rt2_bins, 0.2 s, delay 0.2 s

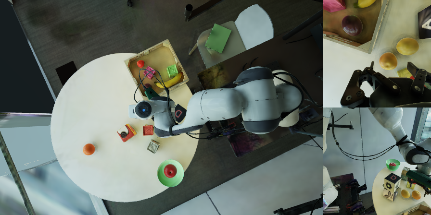R 576 -213 68, -2 -3 -100, -36 93 -2, 88. Camera 526 -136 1250, -2 -6 -100, -91 42 0

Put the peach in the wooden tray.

0 128 128 128 127 128 129 0
